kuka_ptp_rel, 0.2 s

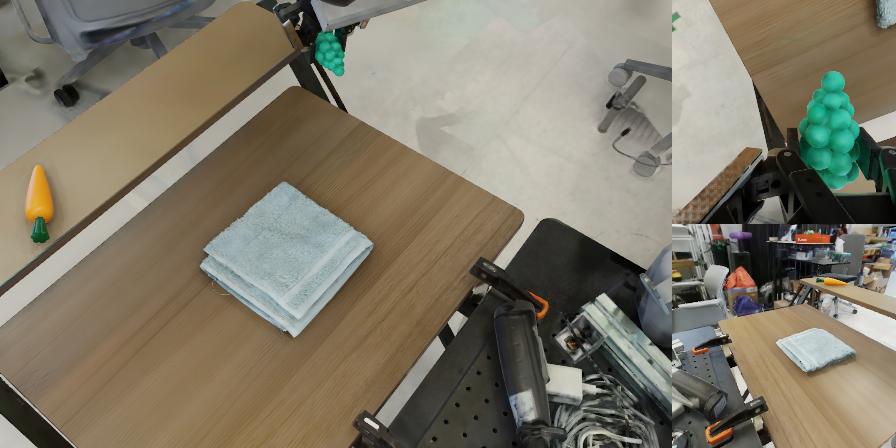R joints -25 30 12 -99 -11 138 14, 688 -172 190, 15 -5 -99, 37 93 1, 43. Camera 211 359 780, 38 -44 -81, -76 -65 0

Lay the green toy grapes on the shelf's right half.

PTP_REL {A1 4.30, A2 5.76, A3 -0.44, A4 10.57, A5 -0.52, A6 -4.80, A7 2.09}
GRIP(3.2)
